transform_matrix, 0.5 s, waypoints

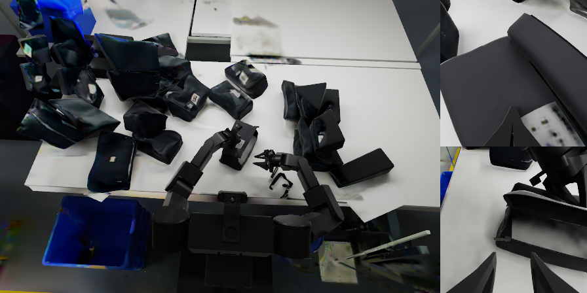R 427 -124 116, 21 88 -43, 98 -20 6, 35. L 573 -34 95, 50 -59 -63, -78 -62 -3, 0. Camera -149 20 1331, 47 3 -88, 6 -100 -1
right matrix: 0.028 0.978 0.206 0.427 0.433 -0.198 0.879 -0.124 0.901 0.064 -0.429 0.116; gripper: 0.035
left matrix: 0.375 -0.783 0.496 0.573 -0.513 -0.621 -0.592 -0.034 0.772 -0.033 -0.635 0.095; gripper: 0.000

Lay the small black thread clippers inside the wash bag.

right matrix: -0.076 0.993 -0.086 0.434 0.565 0.114 0.817 -0.164 0.822 0.014 -0.570 0.107
left matrix: 0.416 -0.777 0.473 0.564 -0.533 -0.629 -0.566 -0.024 0.737 -0.017 -0.676 0.068
